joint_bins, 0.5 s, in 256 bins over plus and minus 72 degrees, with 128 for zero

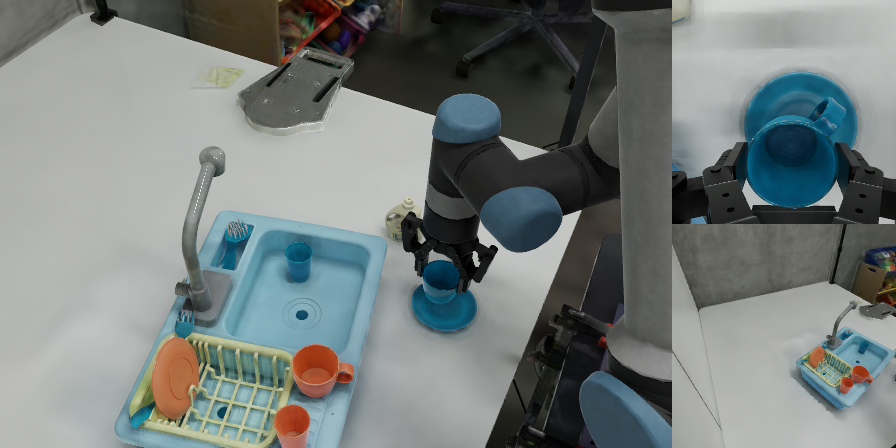R joints -221 -63 139 -166 -90 54, 381 -151 76, -1 0 -100, -100 7 1, 54. Camera 215 508 887, 31 -61 -73, -89 -46 0

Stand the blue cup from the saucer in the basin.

141 107 109 168 129 86 42
